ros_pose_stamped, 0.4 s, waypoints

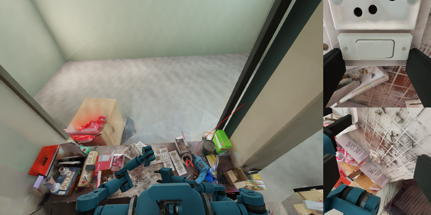R 274 77 124, 31 74 -60, -71 -24 -66, 68. L 426 191 60, 9 19 -98, -97 -21 -13, 56. Camera -60 22 1265, 69 0 -73, -2 -100 -2
right_pose: {position: {x: 0.2740, y: 0.0765, z: 0.1236}, orientation: {x: -0.785, y: 0.428, z: 0.047, w: 0.444}}
right_gripper: {position: 0.0682}
left_pose: {position: {x: 0.4263, y: 0.1906, z: 0.0602}, orientation: {x: -0.778, y: 0.620, z: 0.025, w: 0.103}}
left_gripper: {position: 0.0562}

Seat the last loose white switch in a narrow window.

right_pose: {position: {x: 0.2732, y: 0.0774, z: 0.1236}, orientation: {x: -0.785, y: 0.428, z: 0.047, w: 0.444}}
right_gripper: {position: 0.0668}
left_pose: {position: {x: 0.4264, y: 0.1910, z: 0.0604}, orientation: {x: -0.777, y: 0.620, z: 0.026, w: 0.103}}
left_gripper: {position: 0.0697}
